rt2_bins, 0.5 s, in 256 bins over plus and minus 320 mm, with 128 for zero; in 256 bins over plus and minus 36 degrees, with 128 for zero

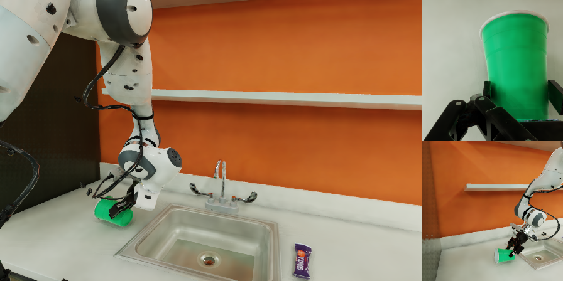R 496 156 163, 11 70 -70, 99 -14 1, 67. Camera -100 -353 560, 95 27 -16, 28 -96 4

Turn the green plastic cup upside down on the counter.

0 129 130 141 32 125 148 60
